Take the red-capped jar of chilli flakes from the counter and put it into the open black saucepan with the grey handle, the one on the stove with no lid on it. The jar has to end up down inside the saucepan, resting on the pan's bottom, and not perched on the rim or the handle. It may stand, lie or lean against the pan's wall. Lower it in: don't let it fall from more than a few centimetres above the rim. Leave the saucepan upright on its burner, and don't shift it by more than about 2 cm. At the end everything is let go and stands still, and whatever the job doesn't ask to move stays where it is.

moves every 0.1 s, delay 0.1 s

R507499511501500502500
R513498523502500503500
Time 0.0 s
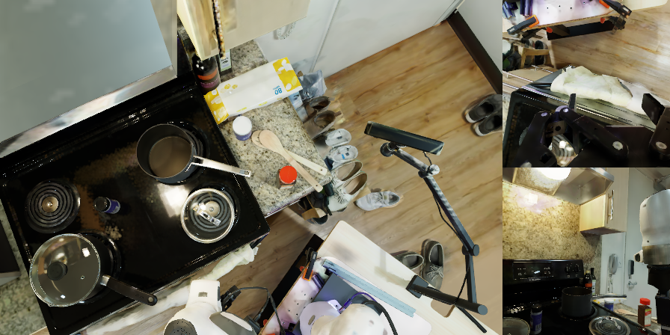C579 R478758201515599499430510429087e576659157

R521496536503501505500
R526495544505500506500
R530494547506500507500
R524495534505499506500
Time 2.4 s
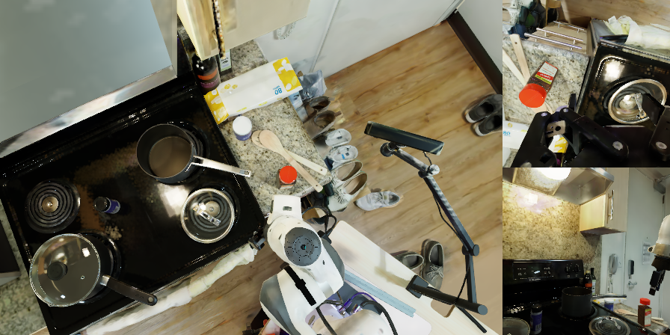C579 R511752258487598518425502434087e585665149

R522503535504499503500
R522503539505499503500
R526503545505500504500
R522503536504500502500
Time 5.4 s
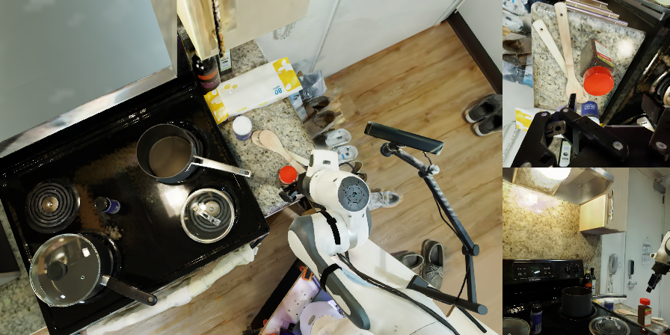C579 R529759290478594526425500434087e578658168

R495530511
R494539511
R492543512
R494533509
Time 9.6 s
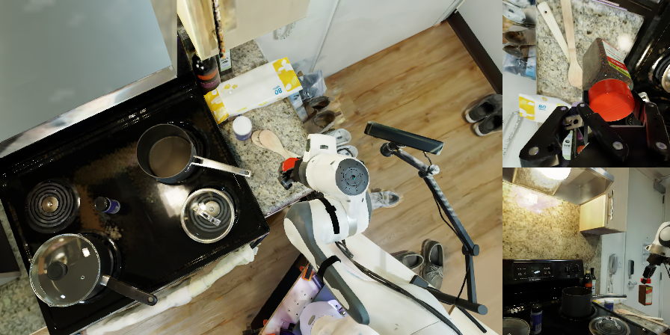C579 R526748296478594525424500434057e577657170

R498472501
R490451502
R482435502
R466434503
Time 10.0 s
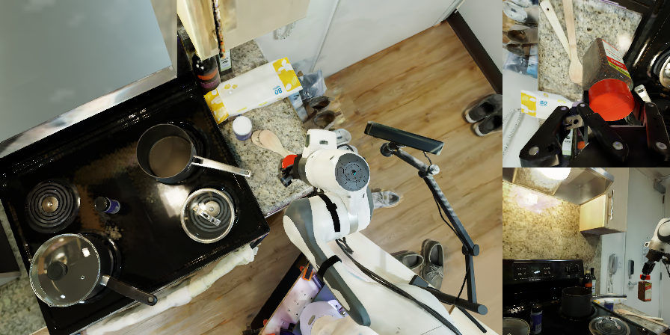C579 R524740298479595525424500435056e576657170

R452439505
R445460506
R443478508
R444491510
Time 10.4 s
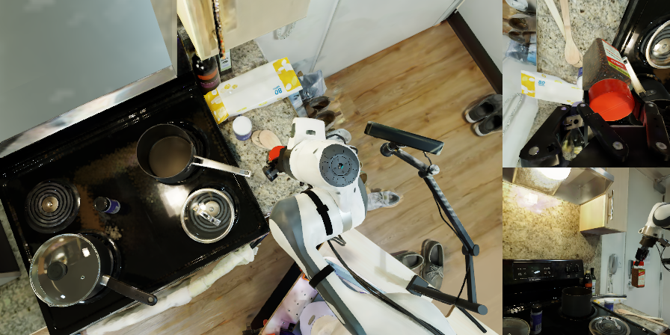C579 R513723299479594527424502435056e574657171

R457498509
R457500510
R455500509
R450499509499500503490
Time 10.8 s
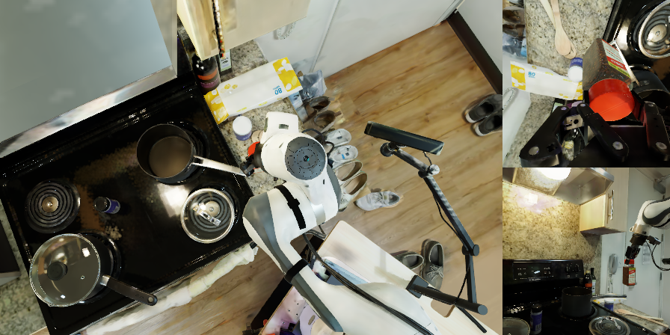C579 R500722301480594526424503435056e568655176

R457499508
R455499509
R454498511500500503490
R449498512500500503490
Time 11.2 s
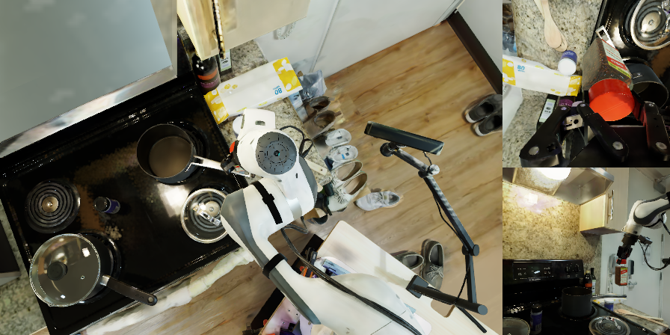C579 R489722302481595526425502434056e561655181

R456498511500500503490
R454499511500500503490
R452499512500500503490
R448498512500500503490
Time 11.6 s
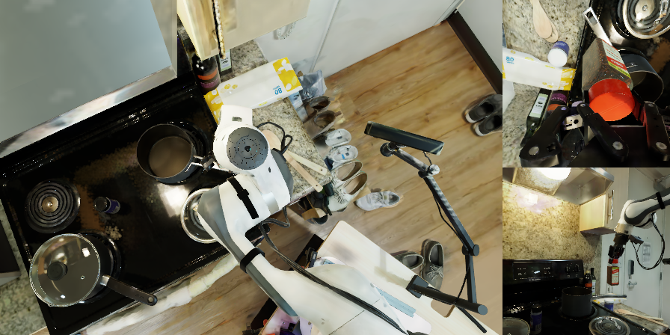C579 R477722304481595526425503434056e554655186

R456498510500500503490
R454499511500500503490
R453498511499500503490
R448498511499500503490
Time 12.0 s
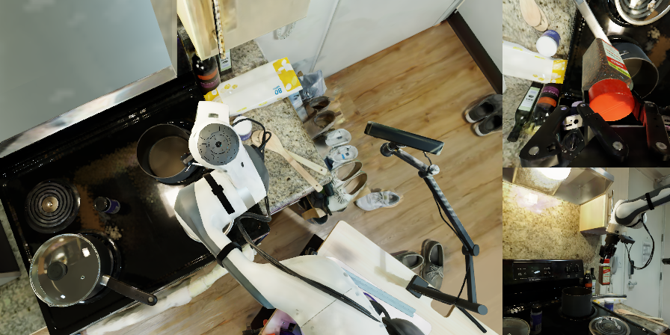C579 R465722307480594526425503434056e547656191

R457498509
R455500509
R454501509
R449501509
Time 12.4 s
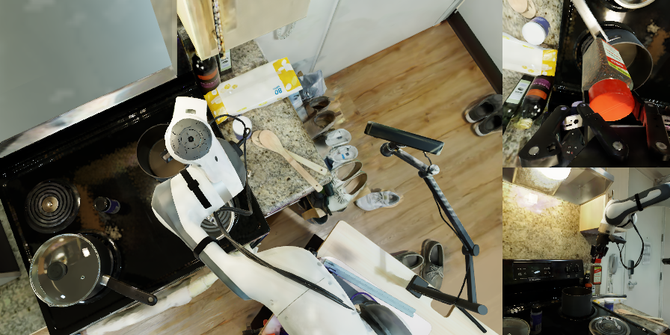C579 R453722309480594527425502434056e539659196

R457501507
R459510507
R460518507
R458524508
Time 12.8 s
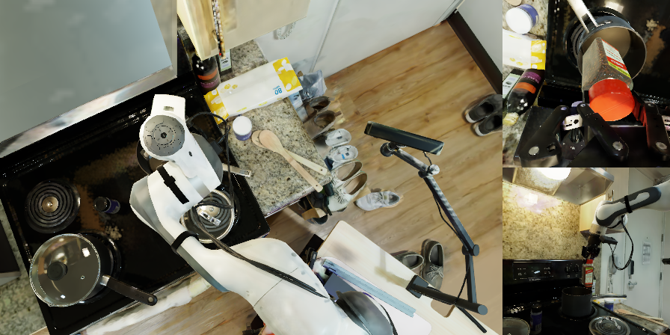C579 R442725311480594526425502434056e531662200

R465519507
R472525506
R478531506501500503490
R481538504501500503490
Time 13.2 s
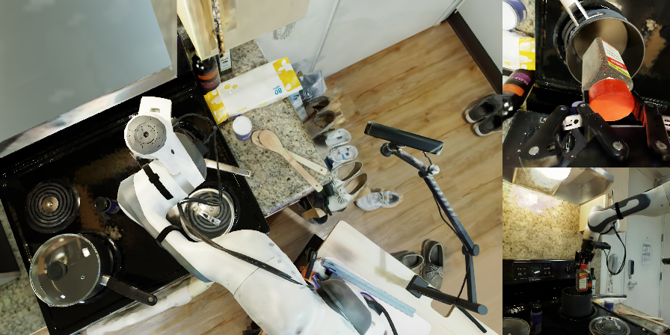C579 R434733312481595525425502434056e525666204

R485531502501500504490
R489535499500500504490
R493535498500500504490
R495534497500500504490
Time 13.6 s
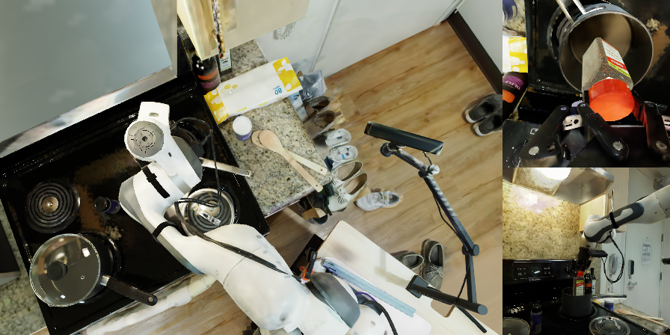C579 R431744314481595526424503434056e521669207

R496531497500500503490
R496521496500500503490
R497517497500500504490
R497513497501500504490
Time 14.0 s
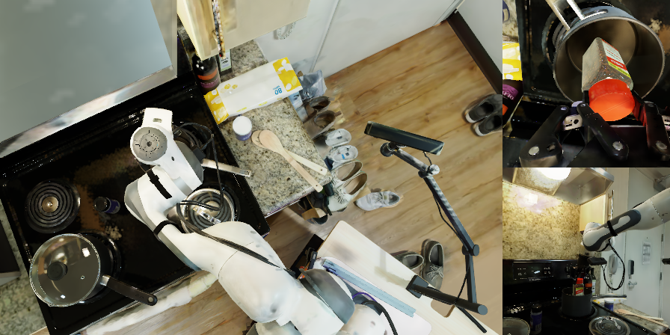C579 R430753314481595525424503435056e519671208

R497512497501500504490
R497512497500500504490
R497511497500500504490
R497510497500500503490
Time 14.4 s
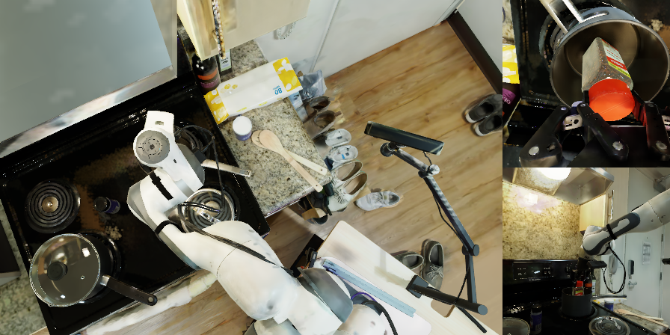C579 R430757314481595526424502435056e519671208

R498509498500499503490
R498509498501499503490
R498506498501499504490
R498503498501499504490
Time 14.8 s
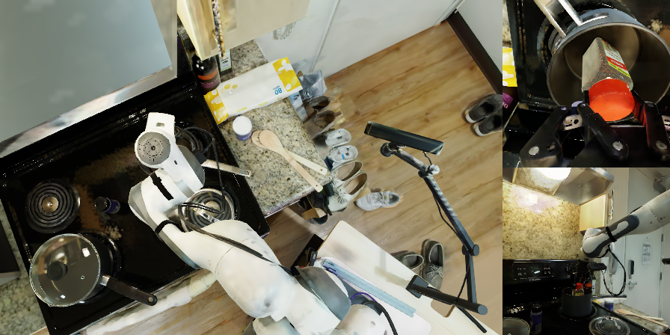C579 R430760314481595526424502435056e518672209

R499503497500499503490
R499502497500499503490
R499502497500499503490
R500502496
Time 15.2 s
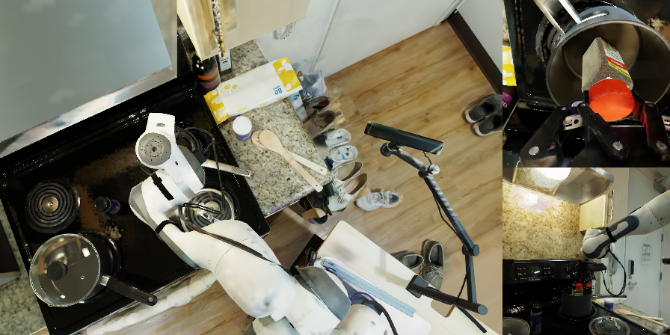C579 R429760314480594526424502435056e518672209

R501502496
R502502495
R502502496
R502502496
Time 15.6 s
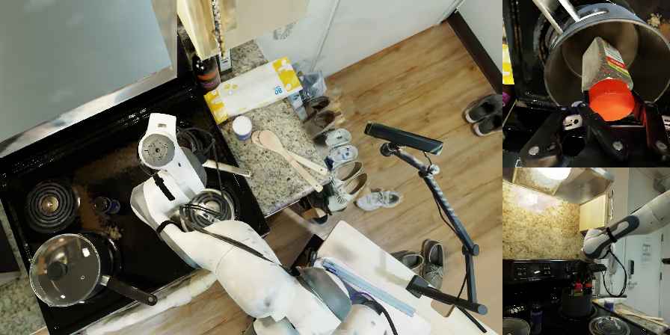C579 R429760314478594527424501435056e519671208

R502503496
R501503497
R501503498499500499532
R501503498499501499532
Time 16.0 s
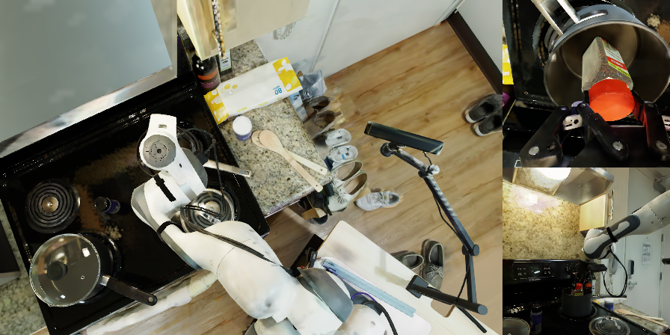C579 R429760313477594527425500434056e519671208

R501503498499501499532
R500499500499501500525
R499494504500501500516
R498493504501501500507
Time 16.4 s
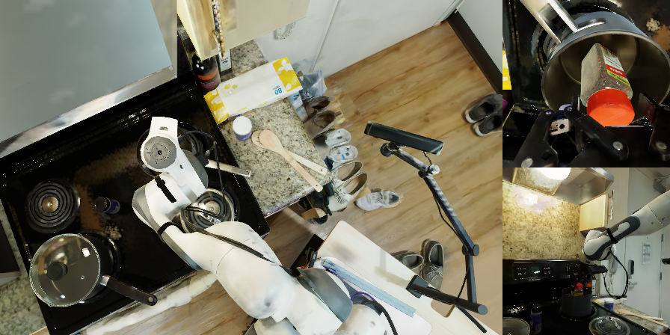C579 R430763312478594525425500434084e519671208

R498493504
R499494504
R500496503
R501498502
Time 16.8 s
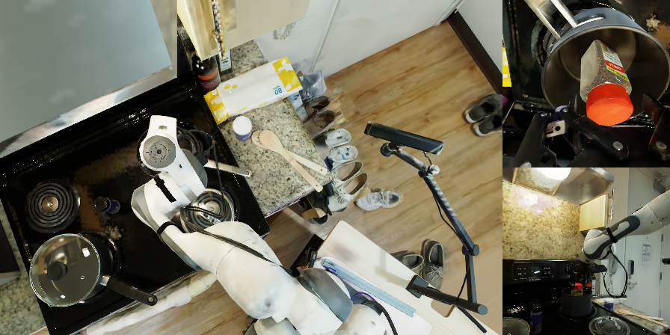C579 R429761313477594526425500434087e519671208

R502500502
R502501502
R502501502
R504490498
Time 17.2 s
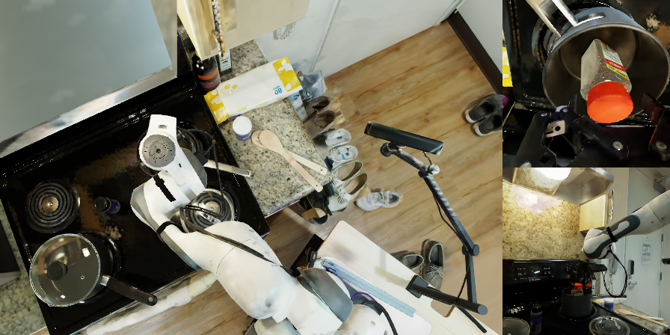C579 R429760313478594526424500435087e519671208

R505479495
R509461489
R513447484
R515439480
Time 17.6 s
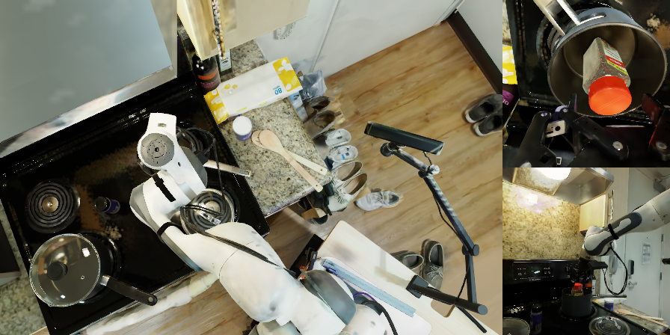C579 R431755312478594526424501435087e521669207

R516437478
R512457482
R507477487
R503495492
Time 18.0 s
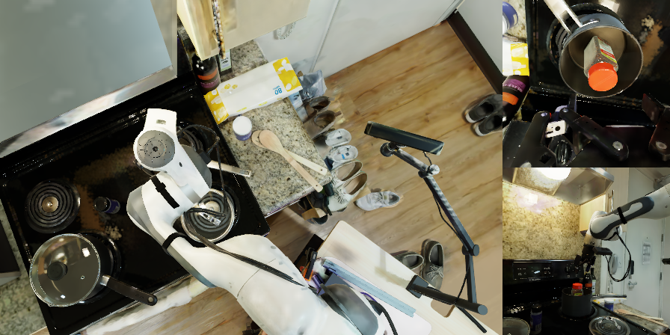C579 R435737308478594526424500435087e528664202

R501505495
R500507496
R500505497
hold
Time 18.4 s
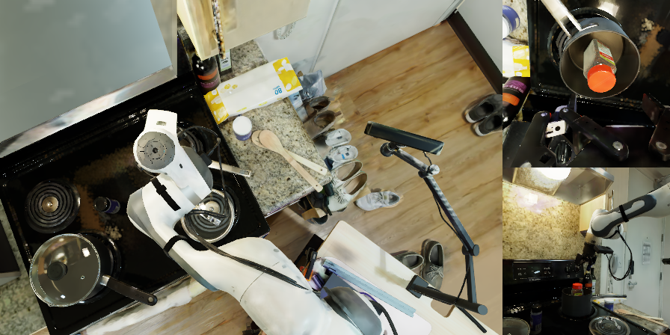C579 R435737307479594525424501435087e529663201

hold
R499498502
R499498502
R499498501
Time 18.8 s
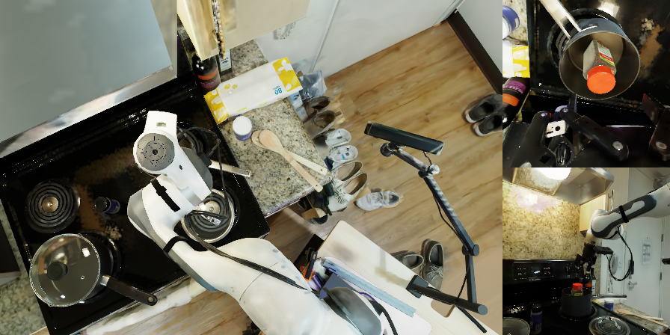C579 R435738307479594526424501435087e529663201

hold
hold
hold
hold
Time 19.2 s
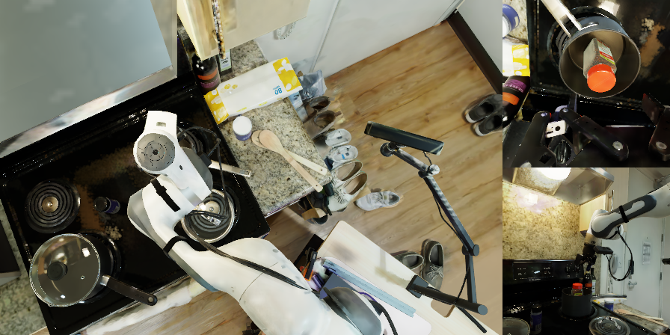C579 R435737307478594526424501435087e529663201

hold
hold
hold
hold
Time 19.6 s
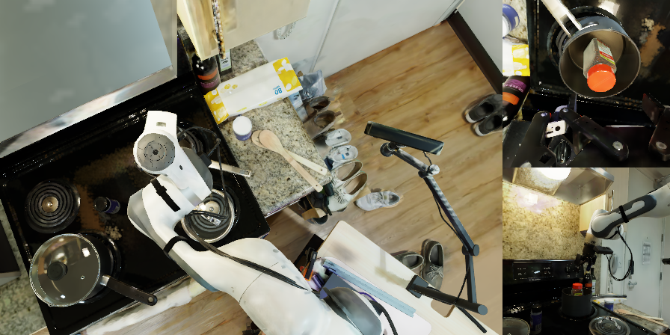C579 R435737307478594526424501435087e529663201

hold
hold
hold
hold
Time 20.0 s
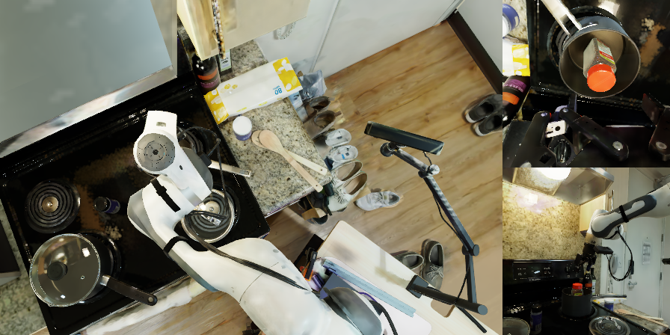C579 R435737307478594526424501435087e529663201

hold
hold
hold
hold
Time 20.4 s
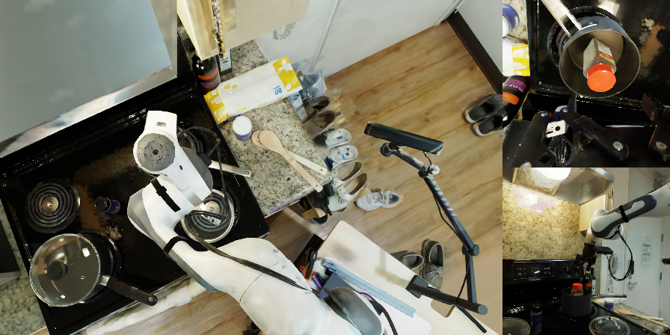C579 R435737307478594526424501435087e529663201

done
